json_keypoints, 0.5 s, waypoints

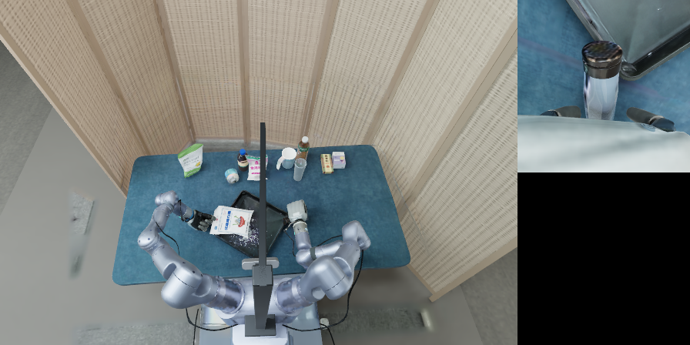R 387 -194 67, 9 -10 -99, 93 38 5, 53, tips -21 91 116, -43 137 132, -35 75 73, -49 70 65, -64 71 56. L 387 191 48, 13 -98 -14, 28 17 -94, 1, tips 3 101 99, 31 115 139, 37 66 97, 46 70 74, 63 69 66. Camera -194 7 1351, 54 -2 -84, -3 -100 0
{"right": {"points": [376.2, -182.6, 186.4, 353.4, -207.9, 65.8, 420.6, -180.6, 69.2], "thumb": [-21.0, 90.8, 115.8], "index": [-43.0, 137.2, 132.0], "middle": [-34.6, 74.9, 73.0], "ring": [-49.0, 70.0, 64.8], "little": [-63.7, 71.5, 55.8]}, "left": {"points": [371.4, 309.1, 64.9, 390.0, 193.1, 38.5, 384.2, 189.5, 58.0], "thumb": [3.4, 100.9, 98.5], "index": [30.5, 114.6, 138.5], "middle": [37.2, 66.4, 97.0], "ring": [46.2, 69.8, 74.0], "little": [62.8, 69.2, 66.3]}}

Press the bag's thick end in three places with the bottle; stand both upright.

{"right": {"points": [374.6, -178.6, 161.0, 348.2, -205.4, 40.3, 421.8, -175.2, 43.8], "thumb": [-20.9, 91.0, 115.6], "index": [-42.9, 136.9, 132.0]}, "left": {"points": [371.4, 309.1, 64.9, 390.0, 193.0, 38.9, 384.3, 189.6, 57.7], "thumb": [3.4, 100.9, 98.6]}}
